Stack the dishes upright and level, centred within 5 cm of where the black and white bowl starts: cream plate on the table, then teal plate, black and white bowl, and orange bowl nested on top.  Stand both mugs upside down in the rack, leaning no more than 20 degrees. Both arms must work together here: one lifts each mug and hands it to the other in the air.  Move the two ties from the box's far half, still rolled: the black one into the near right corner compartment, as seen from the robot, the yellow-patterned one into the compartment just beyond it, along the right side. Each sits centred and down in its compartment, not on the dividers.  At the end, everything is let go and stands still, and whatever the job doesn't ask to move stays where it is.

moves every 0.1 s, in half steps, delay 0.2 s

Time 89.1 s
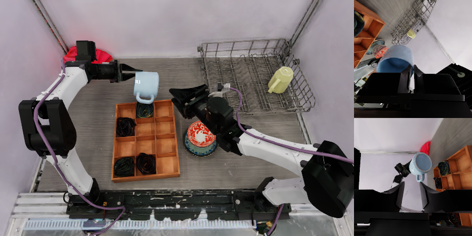C560 R493649360444511582512599495044 L462653391584542535504431573005

R488496493505500514500 L531418480504518464497
R486500493505500512500 L533418478504518466497
R485500491505500512500 L533420478504518466497
R488500493505500512500 L531422476504520468497
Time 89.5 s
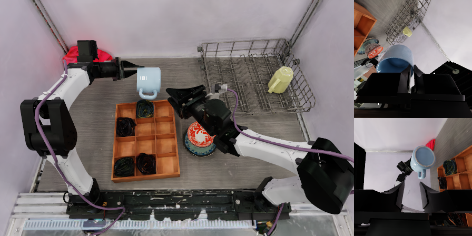C560 R490647359443506582507600497044 L464651394586537537498431573005

R492500495505500510500 L526420474506520470497
R498500496504500508500 L522424473508520473497
R502502498504502506500 L518430469506520476497
R504504498502502506500 L518434467507522478497
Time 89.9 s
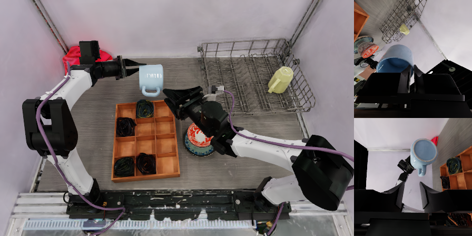C560 R487647359442503581504600499044 L466649395587532537494432573005

R504508498 L518434467507522480497
R504510498 L518434467507522480497
R502508498 L516438467507520482497
L512442471507518484497
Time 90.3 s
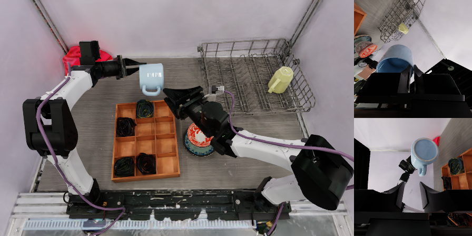C560 R488646358442502582502600500044 L467648395588530537493432573005

R500496498 L508450473507516488497
L505458478505512490497
L503464482506510494497
L501470488506506496497
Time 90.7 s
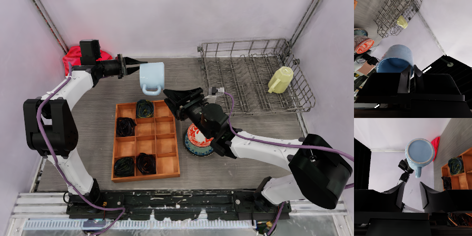C560 R488647358443500582501600500044 L469645393591525532493432573005

L500480494506502500497
L498494498
L498506502
L498514506
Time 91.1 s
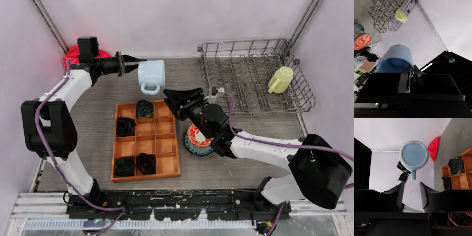C560 R488647358443500582501600500044 L469640391593521529493430571005

L498514506
L498514506
L498514506
L498512506
L498512506
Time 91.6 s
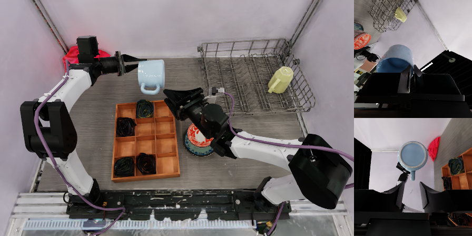C560 R488647358443500582501600500044 L469639390593521529493430571005

L498512506
L498510506
L498508506
L498508506
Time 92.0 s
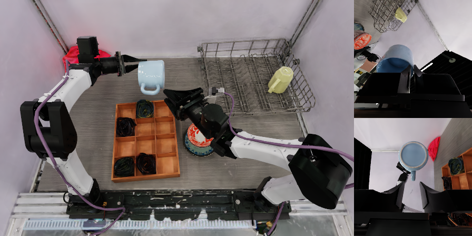C560 R488647358443500582501600500044 L469640390593521529494430571005

L498508504
L500506502
L500506502
L500506502
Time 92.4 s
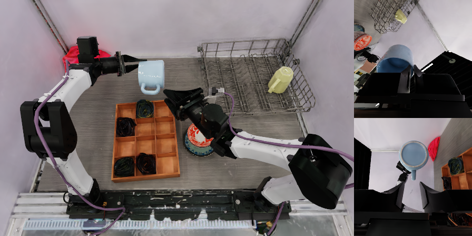C560 R488647358443500582501600500044 L469640391593522530494430571005

L500504502
L500504502
R494502494500500504500 L500504502
R485508491500502506500 L500504502
R472506506501504508500 L500504502
R461498524501506512500
R457486543503508512500
R455462549507506514500
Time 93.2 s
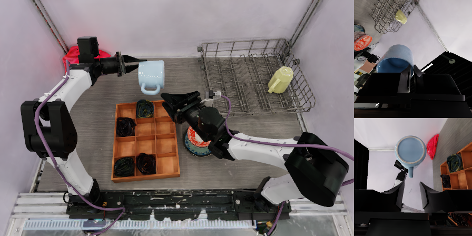C560 R485651357442503582502600498044 L469641391593522530494430571005

R464444538509504515500
R470444532509504515500
R474446532509504513500 L507498492
R472448534509504513500 L511496489498506496497
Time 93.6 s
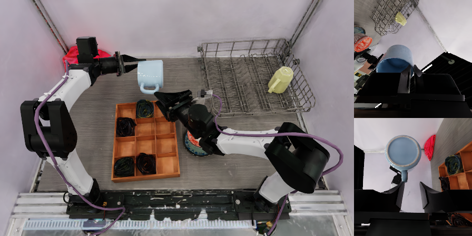C560 R479654361443505582502600495044 L468641392592523533492430571005

R478456535509504511500 L511496487498508496497
R484466531507504510500 L505496490498506496497
R486468529506504508500 L496496494
R486466527506504508500 L492498499
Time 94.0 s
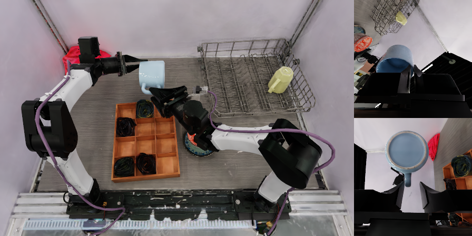C560 R475652364443503582500600497044 L470641391592523531494430571005

R486468527506504508500 L492500501
R490470525504504508500 L492500502
R495474520504504506500 L494502502
R499472518504504506500
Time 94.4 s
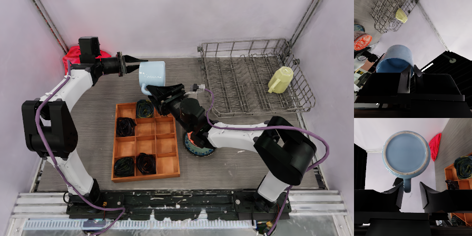C560 R472651366443502582499600497044 L470640391593522529494430571005

R501472516504504506500
R501472516504504506500
R501474516504504506500
R499478514504504506500
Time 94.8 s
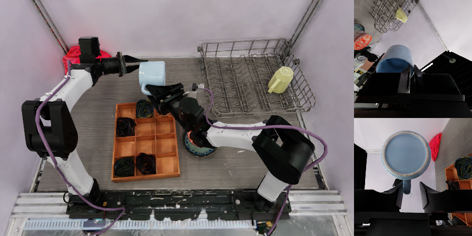C560 R472651366443501582499600498044 L470640390593522529494430571005

R499488508
R500498504
hold
R502494500
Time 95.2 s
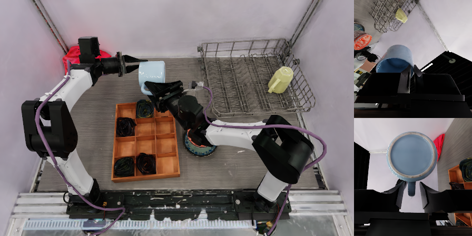C560 R471648368444499583497600499044 L470640391593522529494430572005

R502494500
R502494500
hold
hold
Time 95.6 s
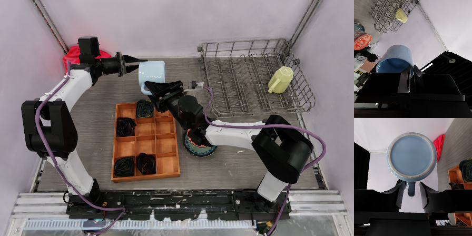C560 R471648368445499583497600499044 L469640391593522529494430572005

hold
hold
hold
R500502500500498500460
R500502500500498500460
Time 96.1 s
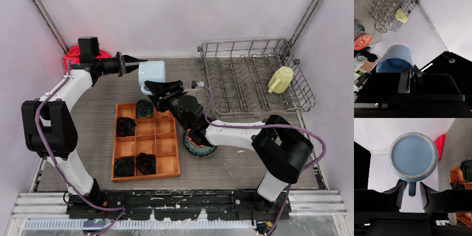C560 R471647368445498583496600500044 L469640391593522529494430572005

R500502500500498500469
R500502500500498498486
R500502500502500498486
R500502500502500498486
